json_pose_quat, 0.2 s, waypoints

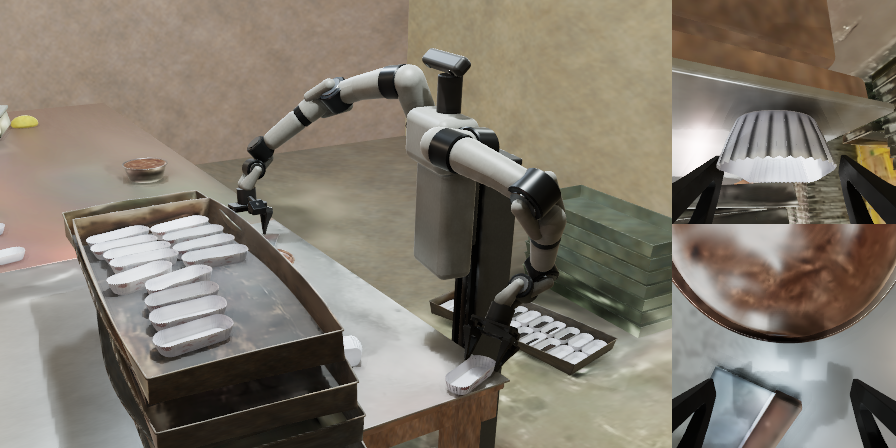R 390 -442 111, -2 14 -99, 99 11 0, 86. L 43 327 32, 53 31 -79, -51 86 0, 72. Camera 858 1644 914, -31 -89 -34, -94 33 0
{"right": {"position": [0.390, -0.442, 0.111], "rotation": [0.053, -0.666, -0.742, -0.047], "gripper": 0.086}, "left": {"position": [0.043, 0.327, 0.032], "rotation": [0.314, -0.253, 0.911, 0.085], "gripper": 0.072}}

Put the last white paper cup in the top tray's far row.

{"right": {"position": [0.390, -0.443, 0.111], "rotation": [0.053, -0.666, -0.743, -0.047], "gripper": 0.087}, "left": {"position": [0.043, 0.325, 0.033], "rotation": [0.315, -0.252, 0.911, 0.085], "gripper": 0.062}}
